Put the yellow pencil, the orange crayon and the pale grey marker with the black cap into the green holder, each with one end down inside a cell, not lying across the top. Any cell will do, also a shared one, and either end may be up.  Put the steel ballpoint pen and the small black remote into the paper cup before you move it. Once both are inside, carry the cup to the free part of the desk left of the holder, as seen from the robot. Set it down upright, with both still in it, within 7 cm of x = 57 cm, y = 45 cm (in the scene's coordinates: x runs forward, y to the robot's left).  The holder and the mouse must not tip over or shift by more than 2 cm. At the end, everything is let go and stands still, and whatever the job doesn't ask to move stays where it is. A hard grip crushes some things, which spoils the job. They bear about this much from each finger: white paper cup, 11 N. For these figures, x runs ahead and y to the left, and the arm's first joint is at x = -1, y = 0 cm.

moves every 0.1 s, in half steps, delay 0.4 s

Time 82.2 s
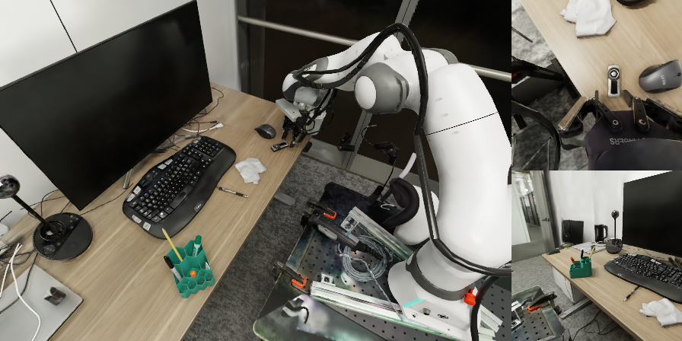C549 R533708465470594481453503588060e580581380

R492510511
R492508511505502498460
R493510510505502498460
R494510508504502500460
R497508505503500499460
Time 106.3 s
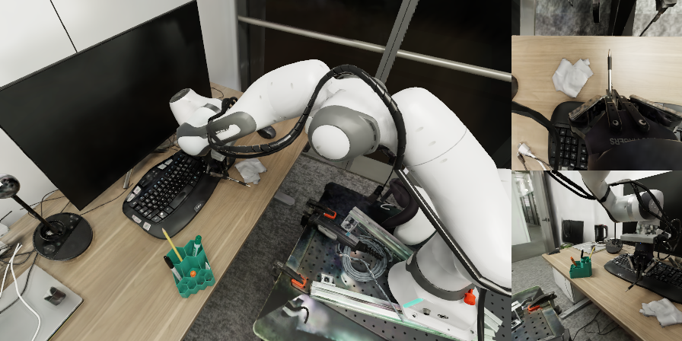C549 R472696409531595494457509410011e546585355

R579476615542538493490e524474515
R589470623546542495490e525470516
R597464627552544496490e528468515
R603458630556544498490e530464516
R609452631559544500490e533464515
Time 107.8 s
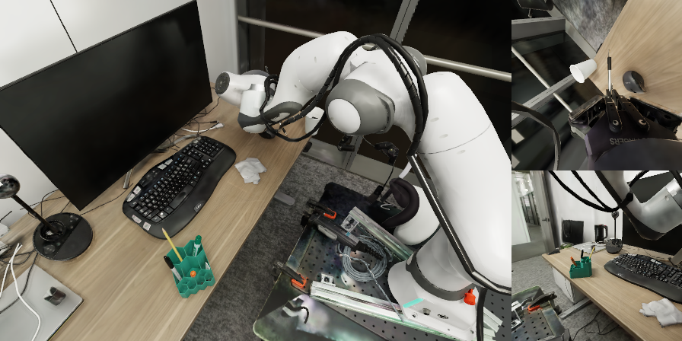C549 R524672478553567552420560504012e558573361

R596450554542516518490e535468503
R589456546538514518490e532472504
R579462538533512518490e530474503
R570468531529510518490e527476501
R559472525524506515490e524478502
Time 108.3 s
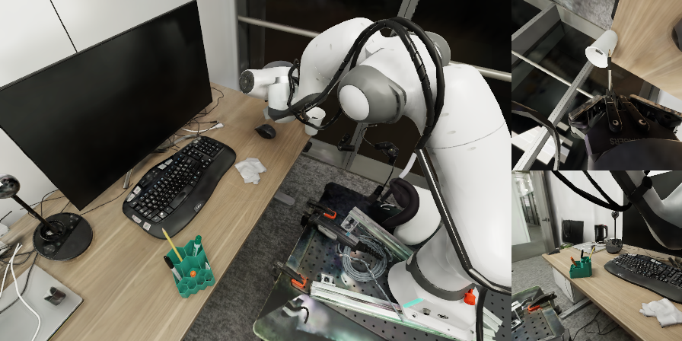C549 R545660493556551565418545535012e564568363

R549478519520504513490e521482500
R536484513515502510490e518486501
R523492508510502507490e513490500
R510496503e511492501
hold
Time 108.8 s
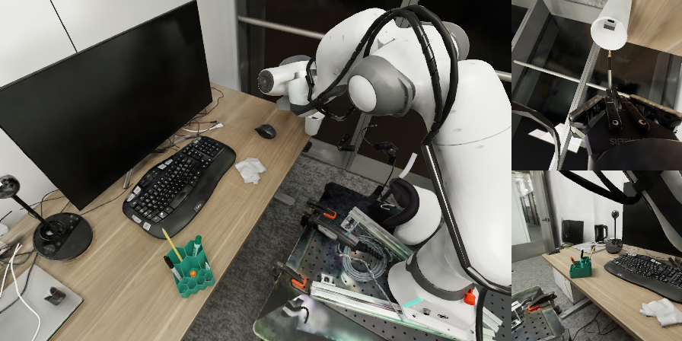C549 R559653500557542571418529549012e568565363

hold
hold
hold
R501532503
R503562504
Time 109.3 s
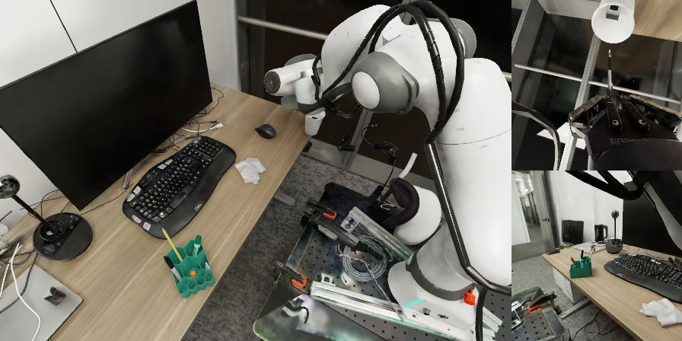C549 R562651501557540572418524551012e569563363

R503566504
R503572504
R500570504
R499570506
R499570506
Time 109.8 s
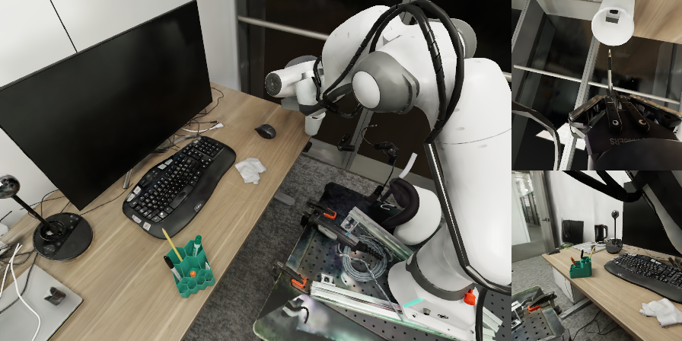C549 R563655500556541572417524551012e569564364

R499568506
R498568508
R499564511
R498562512
R497558514
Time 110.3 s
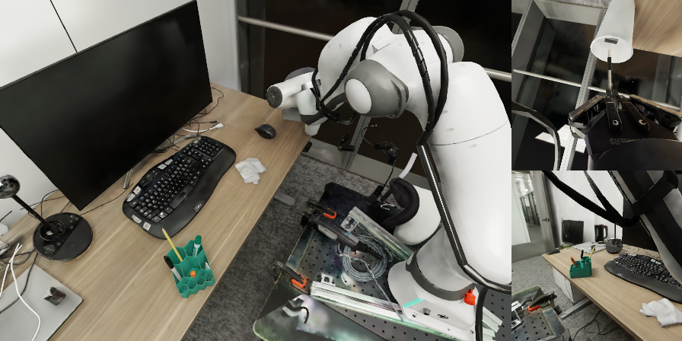C549 R564667499556542572417524551012e567569366

R496554516
R494540520
R493526521
R492516523503498499521
R490510522503498499521
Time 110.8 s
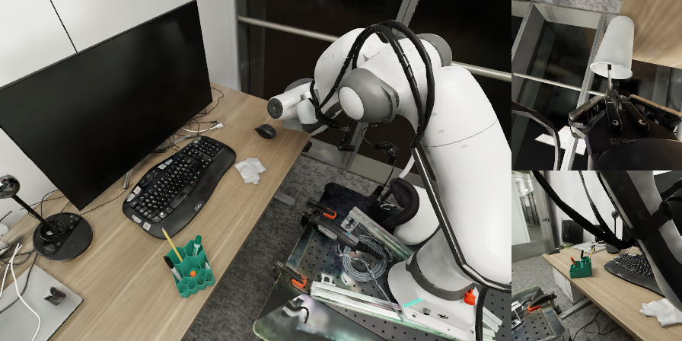C549 R565676497556542571417525551012e565573368

R493510521503498499521
R494510520502498501512
R495512518
R496510512
R496506507
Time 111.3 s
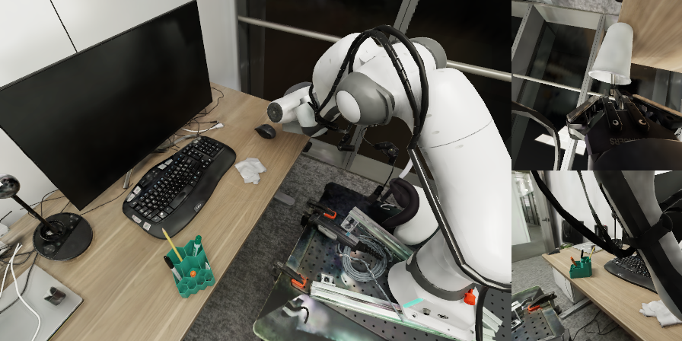C549 R564678497556542572417524550030e565575369

R496502503
hold
R499496497
R500496496
R502498496
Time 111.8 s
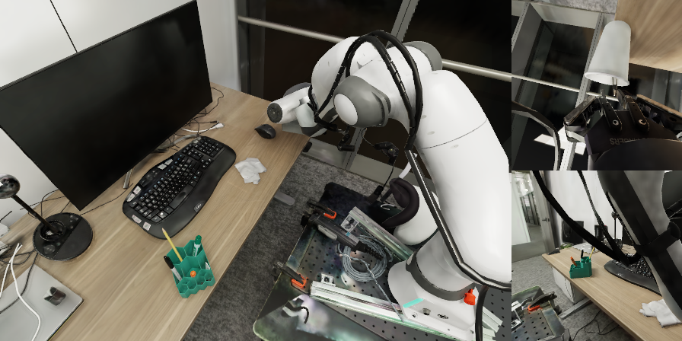C549 R564680500555541572417524550033e565577370

R492476482
R480456469
R470434454498500499540
R469418440499502497540
R483434443497502496540
R498456449496504495540
R512478461494504494535
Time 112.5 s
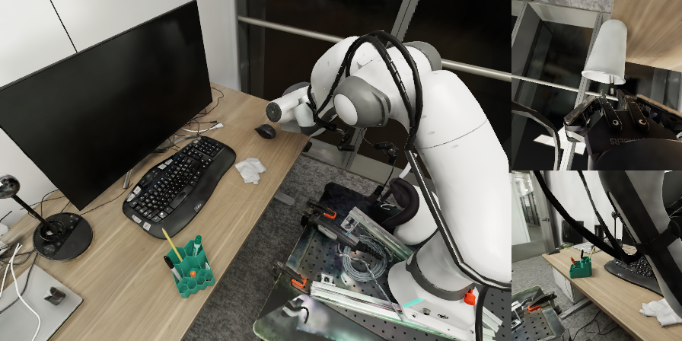C549 R561677500554542573416522549035e565576369

R520490467494506494526
R517492473496504495518
R516492475496504495509
R510490478496504495500
R505490482
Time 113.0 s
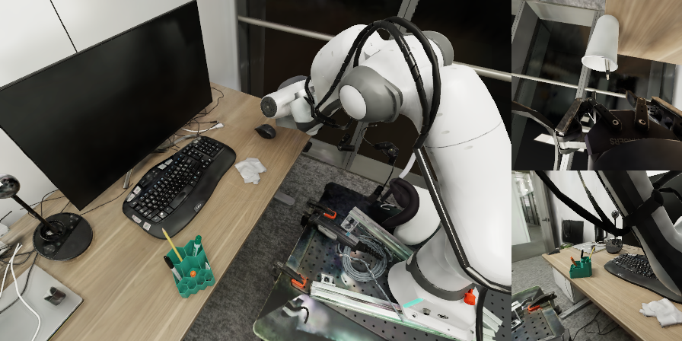C549 R557670496553541574415521549080e565570365

R502494488
R501498494
hold
R503502504
R502502505
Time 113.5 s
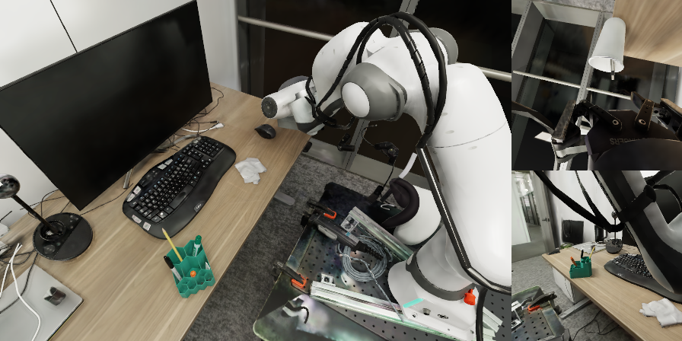C549 R558669492555541572417525550089e565568364

R502502505
R501502507
R499502506
R499502506
R499502506
R499502506
R499510502503498504500e501502503
R499528493502492513500e510494503
R500556475503484524500e523484503
R501584451501478537500e535472503
R508598422496478546500e546462502
R508592404489480546500e551454498
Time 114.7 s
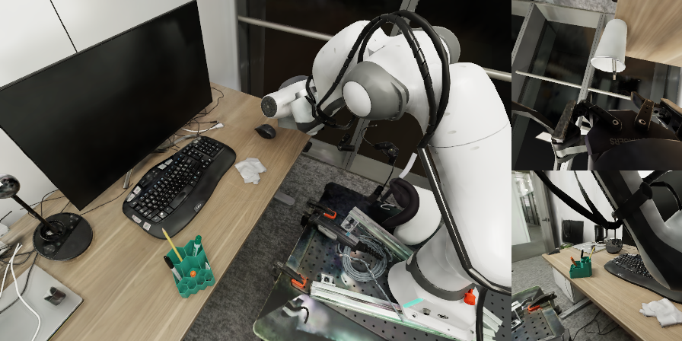C549 R559669492555542572417524550089e566567363

R503564411488486539500e547454493
R498528433490490527500e537460490
R491502457495494518500
R489492474498494512500
R490492481500496509500
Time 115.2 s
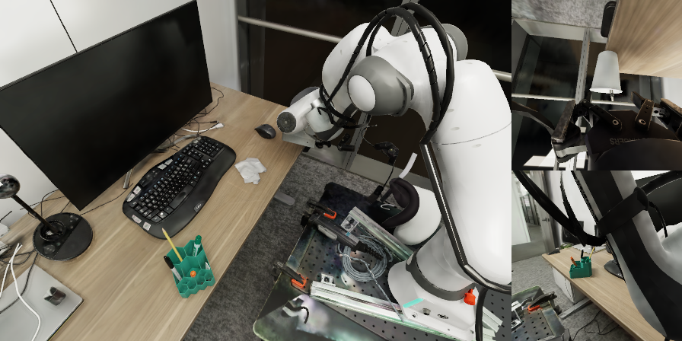C549 R560687482537553576409506540089e568565364

R492496485499496506500
R494498486499496506500
R497498489499496506500
R501496494
R502496496
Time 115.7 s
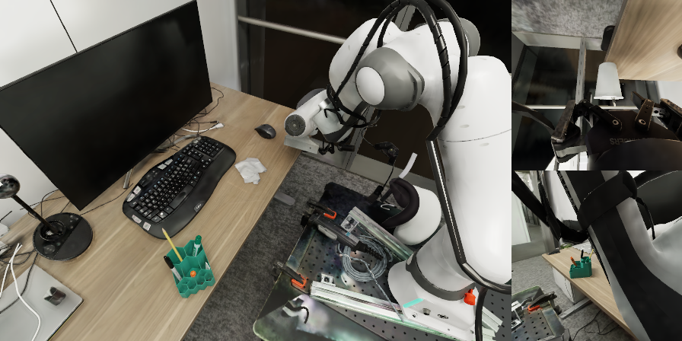C549 R560687478534556575408502539089e571562364

hold
hold
R497504501
R499504502
R501504503
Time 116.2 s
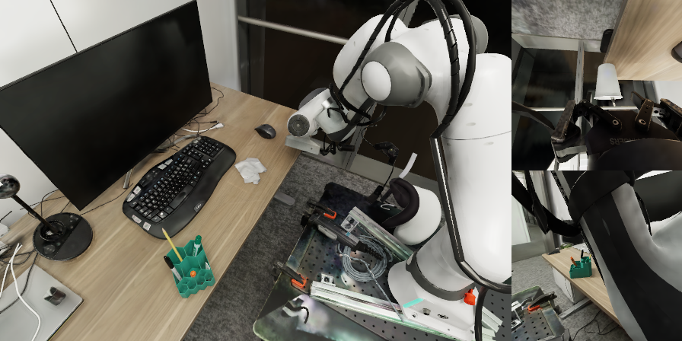C549 R560687477531558576407500538089e573561363

R501502503
R501502503
R501502503
R501502503
R509520525
R517538548
R522550564
R522556573
R517554570
R508546561
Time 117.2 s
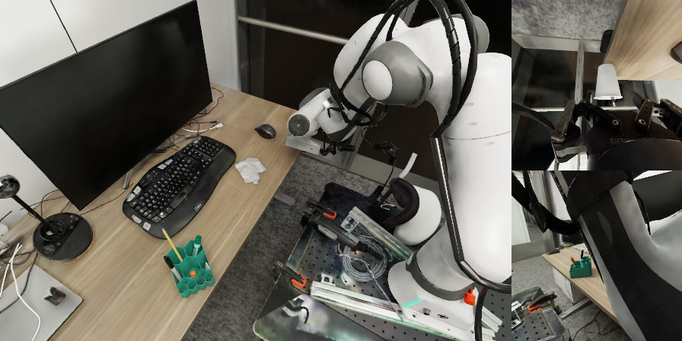C549 R560687478531558576407500538089e573562365

R501538553
R498530546
R496526541
R496520532
R497518530
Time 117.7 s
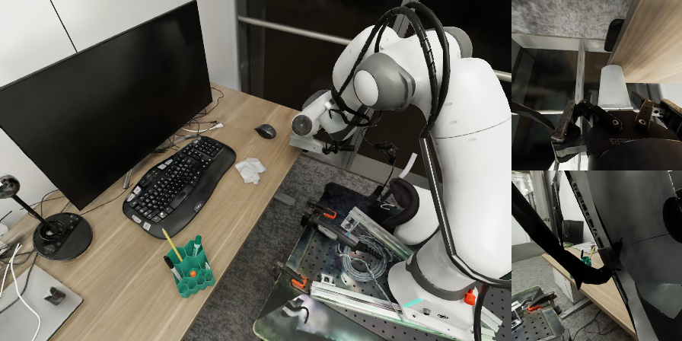C549 R565695486532558575408500539089e573569371

R498516529
R498516529
R500518530
R499518527
R497514523
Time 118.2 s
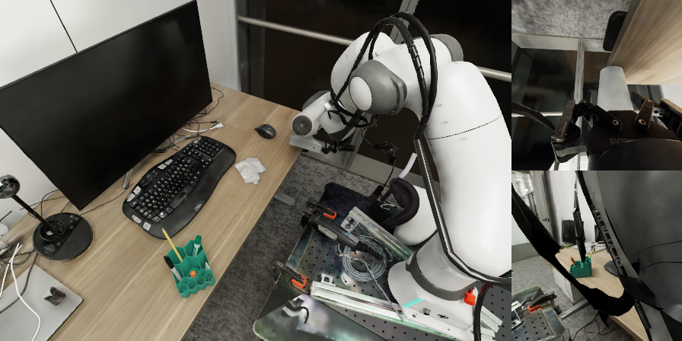C549 R566698490532558575408500539089e573574373

R495512518
R494508515
R492506514
R495506513
R496506512
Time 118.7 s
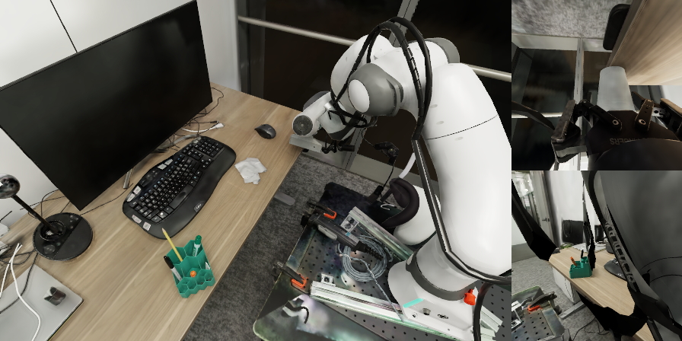C549 R567699492532558575408499539089e574576375

R498506508
R500504504
hold
hold
hold
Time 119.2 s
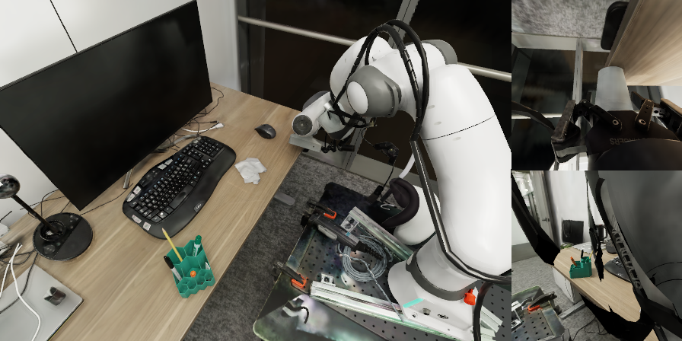C549 R566700494531558576408499538089e573577375

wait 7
R501498498500500500492
R501498498500500500492
R501498498500500500494
hold
hold
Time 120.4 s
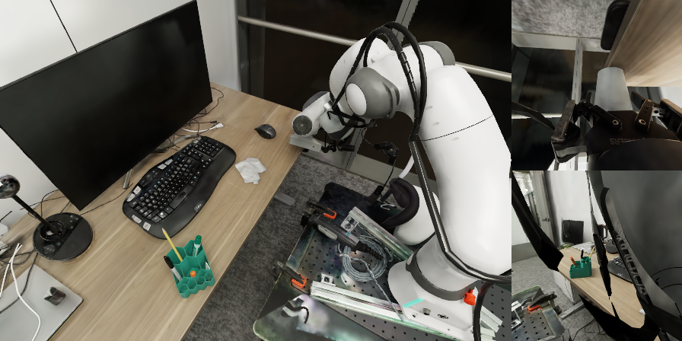C549 R566701494531558576407500537087e573578376

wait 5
R499482497
R501466498
R501446498
R503430495
R502406492
R500386487
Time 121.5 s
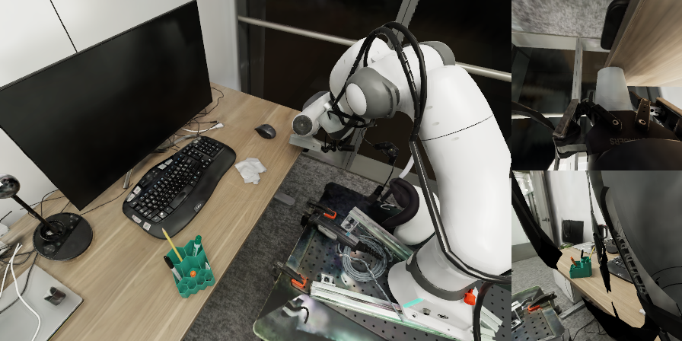C549 R566699495530557576407500537081e574576375

R490370481
R479362475498500499500
R454364464496496498500
R433372455496492500500
R412382448496490500500
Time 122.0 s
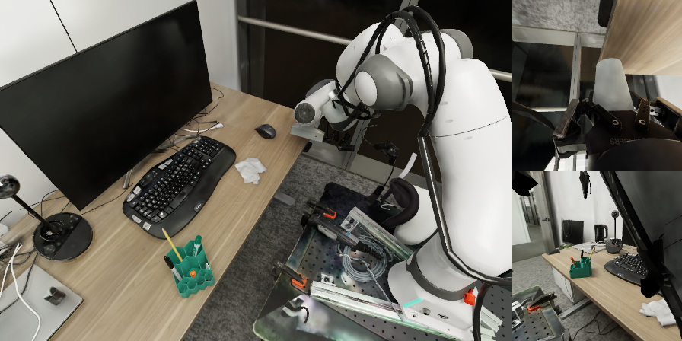C549 R565683496529557577407499536081e576568371

R396392444496488500500
R390398443496486498500
R389400445496486498500
R430432458497492496500
R468462471
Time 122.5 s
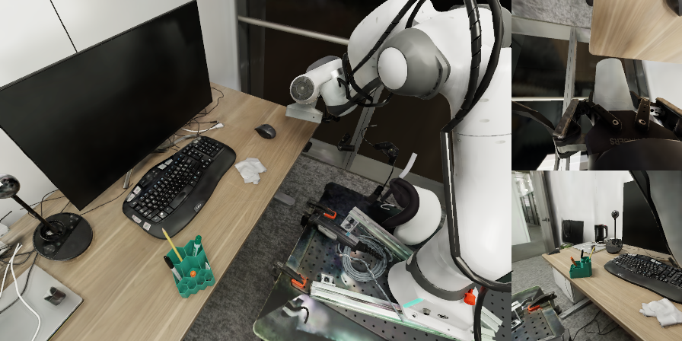C549 R552658493523557579404499529081e579554361

R498490483497504496500
R510504490497508496500
R511506492496508498500
R508504493498508499500
R503502495
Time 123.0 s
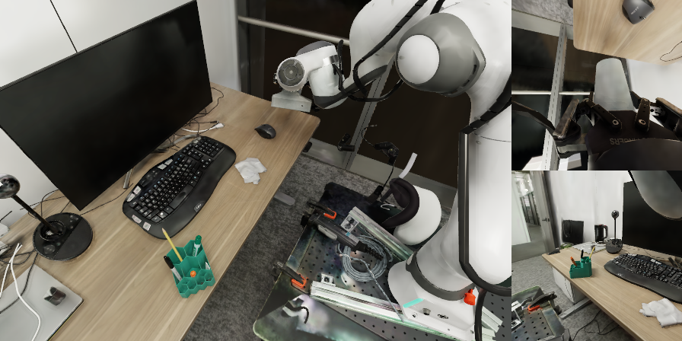C549 R537645487515557581402499519081e580548354

R500500496
hold
hold
hold
hold
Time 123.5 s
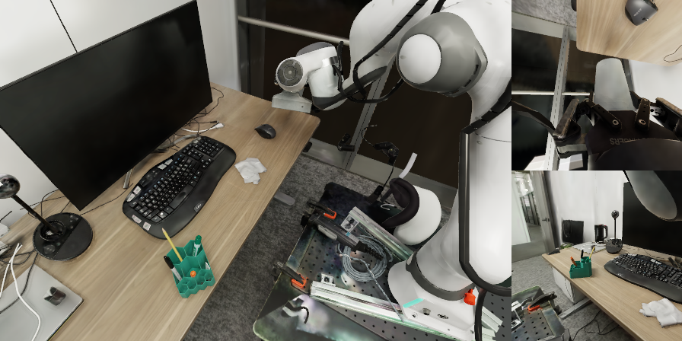C549 R538646486519557580403500523081e580548353

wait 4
R465502486500492500500e493500496
R365504439500470500500e477500483
R227508358500440500500e455498462
R254504370500444500500e457498466
R173504281503422499500e443498446
R279502340503444499500e464498462
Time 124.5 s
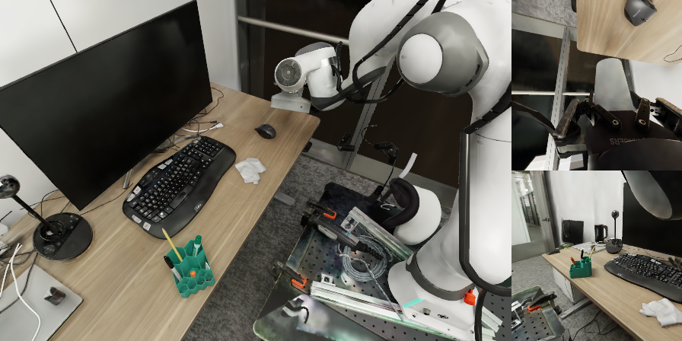C549 R534646484517558580402500520081e578548352

R204504227502416501500e453496440
R294502296501438503500e466498457
R228502156501410503500e456496431
R313502243501434503500e469496447
R383502326501456503500e480498465
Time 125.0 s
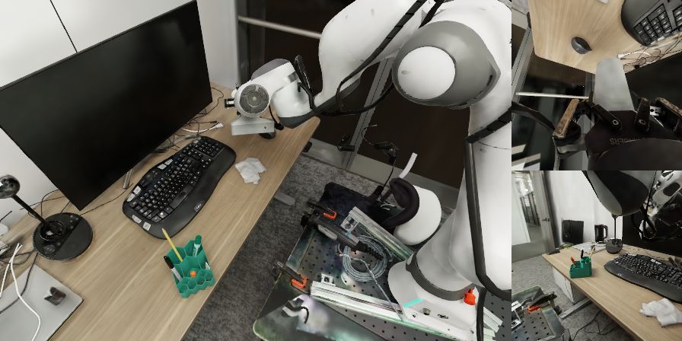C549 R479647448482559579403501478081e570547344

R357500208500432504500e476496444
R399500278501444503500e483498459
R364498102500414504500e476496426
R409498197498436504500e481496442
R449500300498458504500e489498462
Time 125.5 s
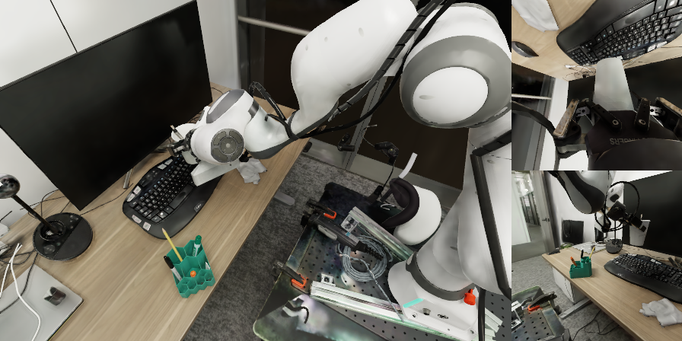C549 R442647399451559565421501439081e564547333

R462498228499442502500e490496447
R483498143499422502500e492496434
R489498190499434502500e493496442
R512496195498440504500e496496439
R522498289499456502500e499496459
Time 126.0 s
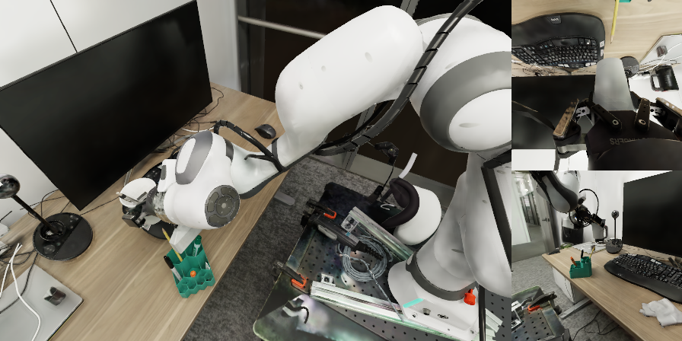C549 R423646342429558540451501413081e560546322

R520500383499472502500e501498478
R511502454498486499500
R506504497498494499500
R502504508
R502506508
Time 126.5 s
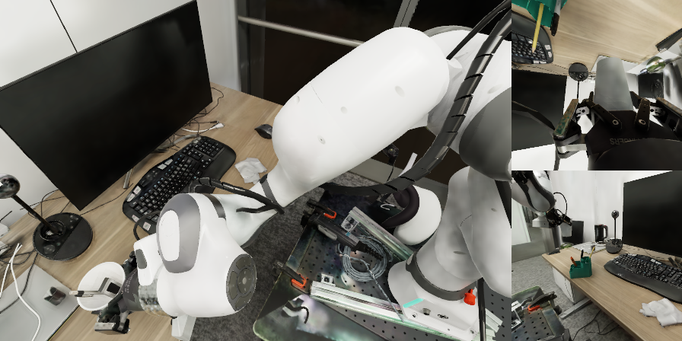C549 R423645286419557511488501401081e560545313

R502506508
R502504508
R500502504
hold
R497498496
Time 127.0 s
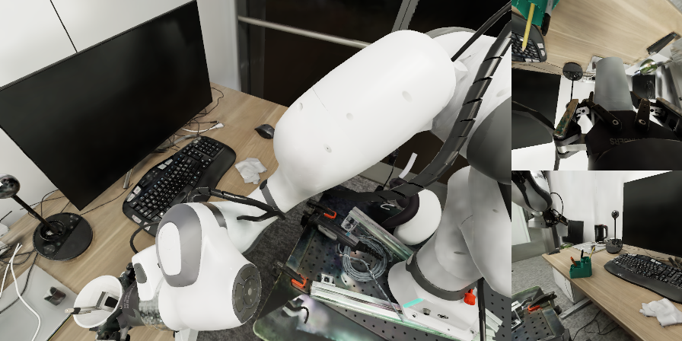C549 R424646285419557509490502401081e560545312

R497498496
R497498496
R497498496
R497498496
R497500496
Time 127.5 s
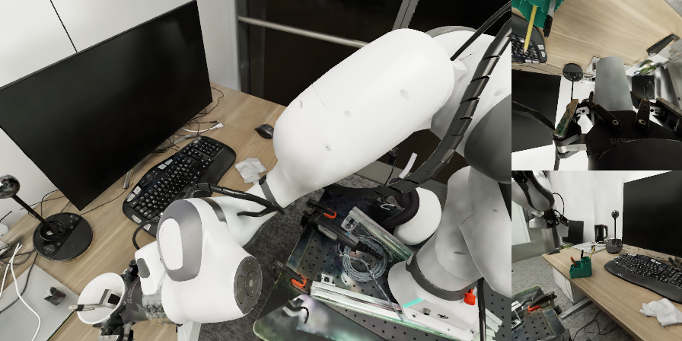C549 R425646286419558508490501400081e560545312

R497500496
hold
R492530498
R487560500
R480586503
R474606502
R466614500
R463614496
R462612495
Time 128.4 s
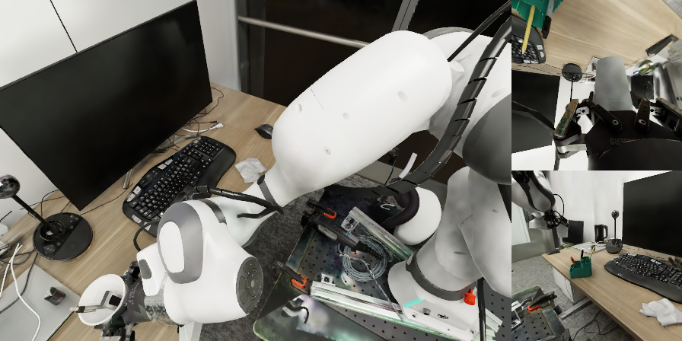C549 R425650286419558508491501400081e558547313

R462612495
R463610496
R465610497
R468610496
R471594498
